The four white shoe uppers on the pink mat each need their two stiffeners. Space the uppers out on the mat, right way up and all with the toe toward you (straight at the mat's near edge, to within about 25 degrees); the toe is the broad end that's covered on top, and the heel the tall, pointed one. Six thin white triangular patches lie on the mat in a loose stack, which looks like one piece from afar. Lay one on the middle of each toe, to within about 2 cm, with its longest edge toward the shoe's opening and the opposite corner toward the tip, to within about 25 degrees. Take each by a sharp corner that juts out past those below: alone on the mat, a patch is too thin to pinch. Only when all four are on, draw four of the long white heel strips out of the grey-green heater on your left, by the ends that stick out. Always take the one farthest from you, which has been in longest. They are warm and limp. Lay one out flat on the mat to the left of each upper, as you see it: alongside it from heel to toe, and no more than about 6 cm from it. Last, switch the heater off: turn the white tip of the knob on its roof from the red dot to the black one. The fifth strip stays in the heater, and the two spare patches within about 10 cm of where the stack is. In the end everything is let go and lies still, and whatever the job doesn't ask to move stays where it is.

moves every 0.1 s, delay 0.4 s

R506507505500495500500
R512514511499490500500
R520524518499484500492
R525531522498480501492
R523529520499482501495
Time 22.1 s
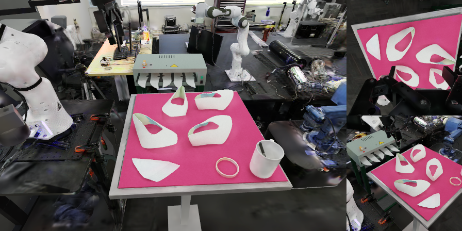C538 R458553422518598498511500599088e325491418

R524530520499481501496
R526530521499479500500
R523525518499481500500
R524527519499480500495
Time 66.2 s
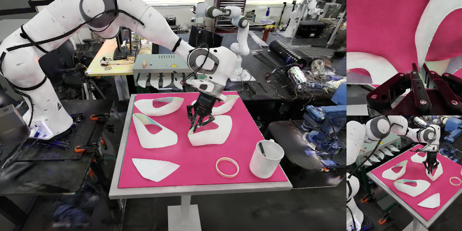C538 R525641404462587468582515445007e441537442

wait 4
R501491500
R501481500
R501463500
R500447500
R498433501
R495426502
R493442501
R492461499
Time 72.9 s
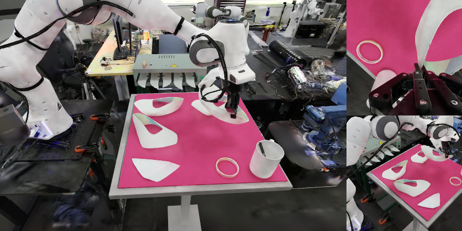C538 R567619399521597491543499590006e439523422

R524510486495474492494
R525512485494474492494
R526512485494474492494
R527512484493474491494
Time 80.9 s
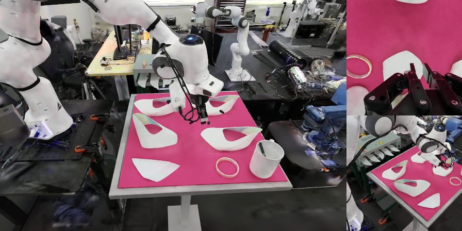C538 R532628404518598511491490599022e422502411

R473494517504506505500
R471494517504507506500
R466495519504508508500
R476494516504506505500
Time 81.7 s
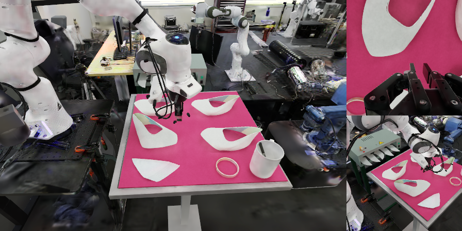C538 R508629410502599516509484598022e412494413

R477493517503506505500
R475494517503507506500
R472494518503507506500
R479494516502506504500
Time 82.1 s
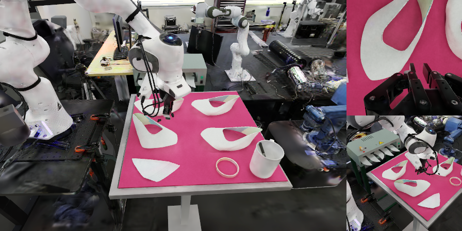C538 R496629414494598518518483597022e408491414

R483493515502505503505
R487492514502505503505
R490493513502504503500
R495493512502504502500
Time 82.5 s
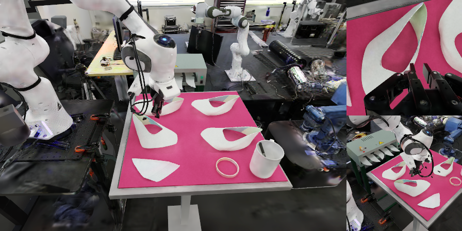C538 R484630417486597520526484595022e403489415

R499493511502503501500
R502493510502502500500
R504493510
R506493510502502499500
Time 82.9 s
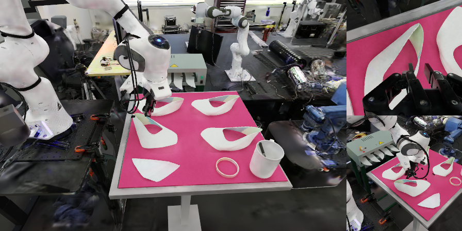C538 R476630419481596521532486594027e400488416

R506493510
R507493509502502499500
R509493508
R512493508
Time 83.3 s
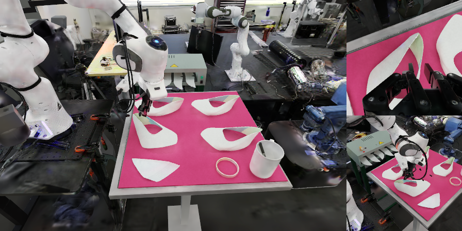C538 R472630420478595522535486593027e399487416

R515493507501500497500
R516493507501500497500
R517493507501500497500
R517493506501500497500
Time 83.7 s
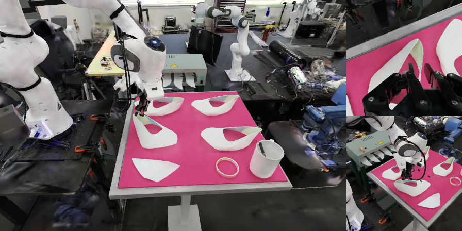C538 R470630421477595523537487592027e398486416

R516494505501500497500
R514496503
R509499502
R505501501
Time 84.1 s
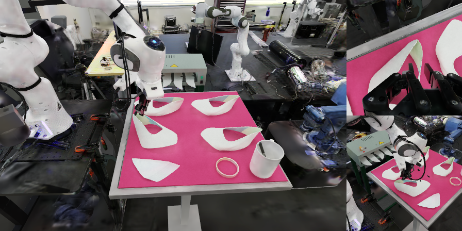C538 R470629422477595523537486592027e397486416

R502503500
R500504500
R500504500
R500504500
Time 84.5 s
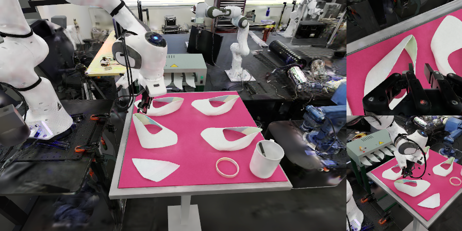C538 R474627423480595524537485592027e397486416

R501503500
R501502500
hold
hold
hold
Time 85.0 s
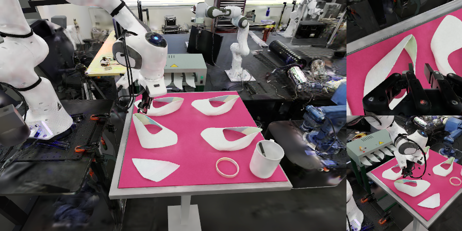C538 R473628423479595524537485592027e398486416

hold
hold
hold
R498510502500499499500
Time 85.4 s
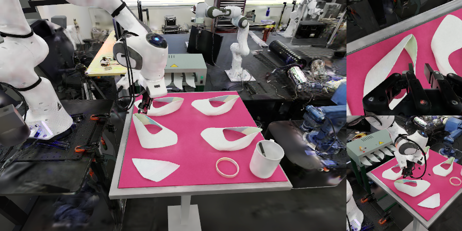C538 R474628423479595524536485592027e399487416

R496519504501498499500
R493532506
R490543507
R490539506
R491532505
R494518503
R497508501
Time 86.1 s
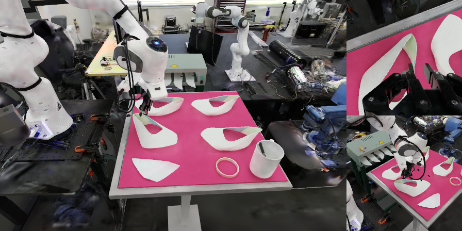C538 R473634425479595525535483592027e402488416

R498502500
hold
R498499499499500499473
R498499500499500499473
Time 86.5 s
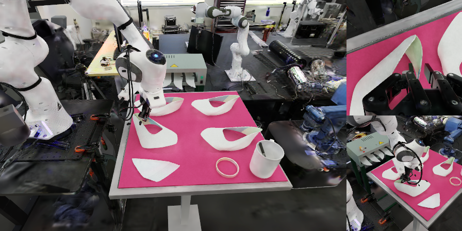C538 R471642426478594525535484592027e407491417

R497499500499500499476
R497499499499500499486
R497499499499500499493
R497499499499500500494
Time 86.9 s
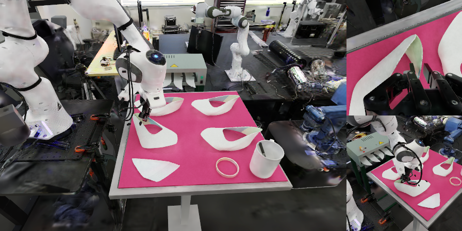C538 R472642426479595525535484592014e407491417

R497499499500500500494
R497499499
R497499499
R497500499
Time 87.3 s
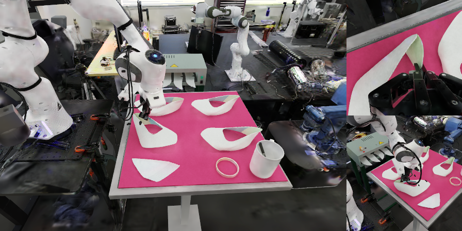C538 R472642426480595524534484593006e407491417

R498500499
R499489499
R500479499
R500462500
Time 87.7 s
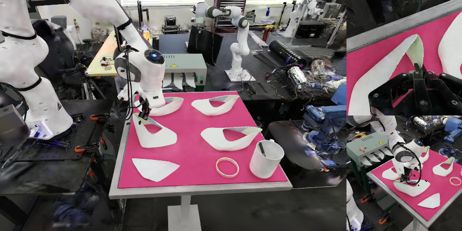C538 R471642426480595524534484593006e407491417

R500447501
R499437500
R498433499
R498450498
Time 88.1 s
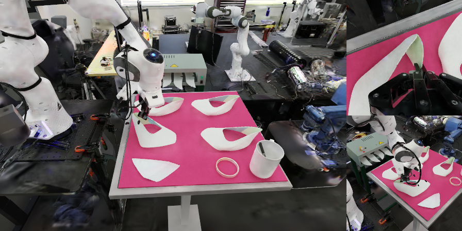C538 R471639426480595524535484592006e403489417

R498469497497501502494
R497486496497501502494
R497497496497500503494
R498500496497500503494
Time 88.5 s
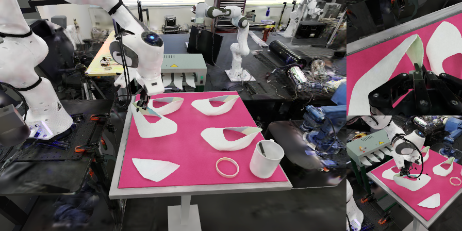C538 R471623427481595526534481592006e394485417

R500499496497500503494
R501498497
R503498498
R504498499
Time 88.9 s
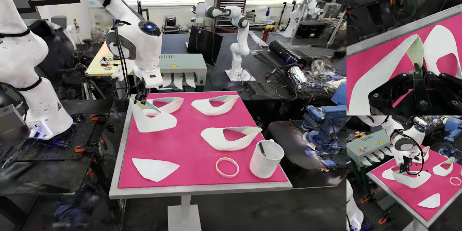C538 R471620427481595526534482592006e389483417

R504498500
R503500500
R502501500
R501502500
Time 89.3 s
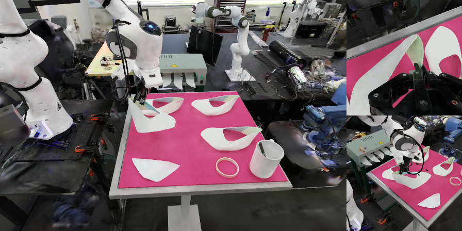C538 R470619426479595523534485593006e389483417

R501502500
R501502500
hold
hold
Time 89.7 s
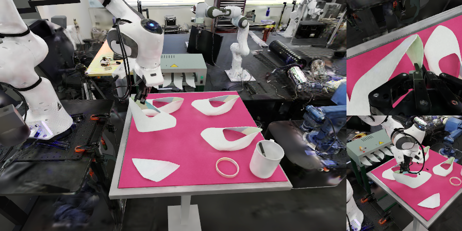C538 R471619426479595523534485593006e389483417

hold
hold
hold
R502500498499505499494
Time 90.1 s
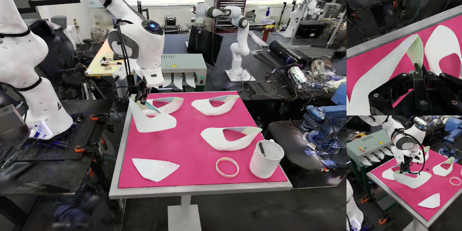C538 R471620426479595523535485593006e390484417

R505500496497509500494
R510500492495516499494
R515500490494521499494
R518501488493525498494
R519502487492526498494
R519503487492527498494
